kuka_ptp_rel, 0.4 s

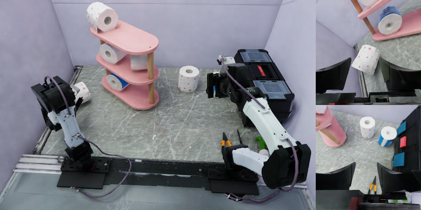R joints 16 43 46 -30 1 0, 265 -226 241, 87 25 -42, 28 -96 0, 64. L joints 46 90 16 70 64 35, 322 430 137, 95 -30 0, -25 -80 -55, 84. Camera -520 -30 884, 72 4 -69, 6 -100 0

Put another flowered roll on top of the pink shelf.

R: GRIP(64.1)
L: PTP_REL {A1 6.60, A2 9.13, A3 2.76, A4 1.05, A5 -1.53, A6 -18.33}
L: GRIP(84.7)
